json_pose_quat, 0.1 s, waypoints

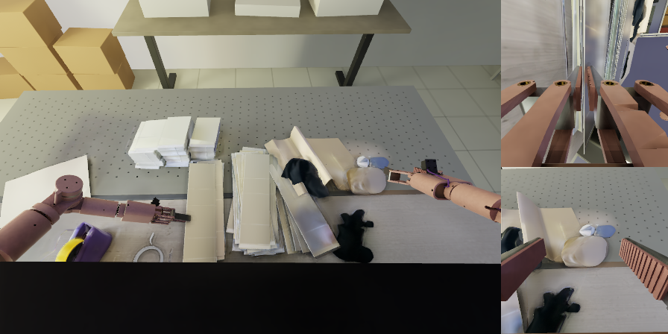R 447 -446 209, 73 3 -69, 1 -100 -3, 81. L 357 217 38, 7 -84 -53, 5 -53 85, 6. Base. Head 0 57. Camera 63 0 808, 55 0 -84, 0 -100 0
{"right": {"position": [0.447, -0.446, 0.209], "rotation": [0.014, -0.918, 0.000, -0.397], "gripper": 0.081}, "left": {"position": [0.357, 0.217, 0.038], "rotation": [0.483, 0.874, 0.038, 0.021], "gripper": 0.006}, "base": [0.000, 0.000, 0.000], "head": [0.000, 0.997]}

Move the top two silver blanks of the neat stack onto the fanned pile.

{"right": {"position": [0.447, -0.447, 0.210], "rotation": [0.012, -0.917, 0.001, -0.398]}, "left": {"position": [0.356, 0.210, 0.065], "rotation": [0.483, 0.875, 0.040, 0.020], "gripper": 0.000}, "base": [0.000, 0.000, -0.001], "head": [0.000, 0.981]}
